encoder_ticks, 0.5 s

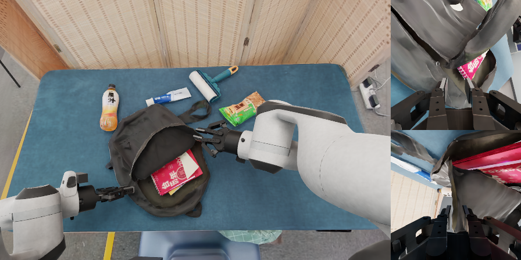R joints -14 18 24 -138 107 129 -30, 513 -1 143, 34 86 -37, -94 31 -14, 18. L joints 13 3 14 -162 -74 123 53, 326 245 83, 30 -75 -59, -19 -66 73, 28. Camera 220 -11 863, 39 3 -92, 3 -100 -2
1887,2253,2325,482,3263,3516,1708,18,2199,2087,2212,204,1201,3445,2651,28

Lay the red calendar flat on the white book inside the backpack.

1850,2321,2288,526,3127,3361,1617,46,2251,2177,2233,251,1177,3353,3039,28
